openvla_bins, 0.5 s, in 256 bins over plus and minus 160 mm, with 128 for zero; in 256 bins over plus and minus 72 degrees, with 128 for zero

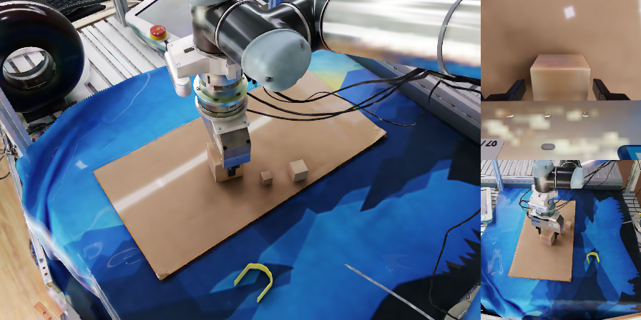R -33 -11 829, -1 60 80, -33 -75 57, 80. Camera 712, 1 -60 -80

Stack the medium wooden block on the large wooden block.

134 106 98 128 128 128 185
